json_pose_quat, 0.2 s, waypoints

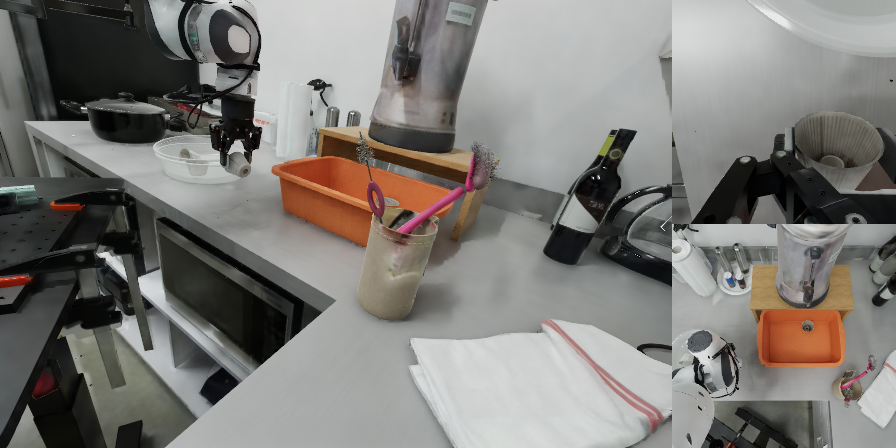R 428 265 80, -3 -2 -100, 88 47 -4, 61. Camera 318 -512 299, 43 80 -42, 90 -41 14
{"arm": {"position": [0.428, 0.265, 0.080], "rotation": [0.009, -0.516, -0.856, 0.016], "gripper": 0.061}}

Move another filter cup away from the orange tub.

{"arm": {"position": [0.410, 0.250, 0.105], "rotation": [0.031, -0.411, -0.910, 0.037], "gripper": 0.021}}
